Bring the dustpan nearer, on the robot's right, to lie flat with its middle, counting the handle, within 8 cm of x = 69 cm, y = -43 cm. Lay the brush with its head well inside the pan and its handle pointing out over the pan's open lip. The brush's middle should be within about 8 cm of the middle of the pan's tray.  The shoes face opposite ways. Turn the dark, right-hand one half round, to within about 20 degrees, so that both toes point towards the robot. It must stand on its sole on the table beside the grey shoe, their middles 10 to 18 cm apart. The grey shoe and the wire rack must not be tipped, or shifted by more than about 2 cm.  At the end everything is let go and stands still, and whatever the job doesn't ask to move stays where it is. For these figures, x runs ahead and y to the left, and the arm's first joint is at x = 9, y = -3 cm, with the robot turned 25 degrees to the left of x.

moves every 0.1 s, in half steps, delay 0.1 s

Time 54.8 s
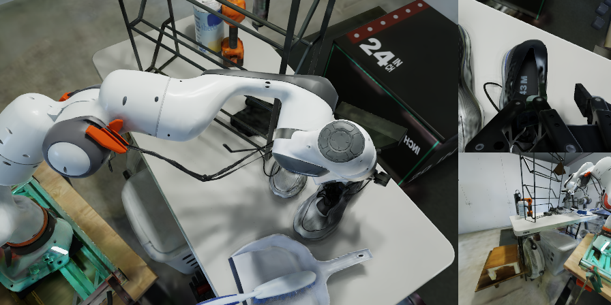C560 R583694349544585529576482437038e435636341

hold
hold
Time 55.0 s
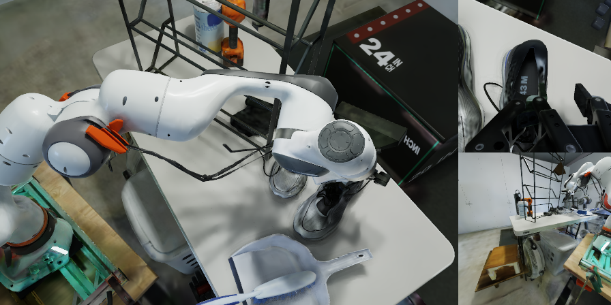C560 R583694349544585529576482437038e435636341

done
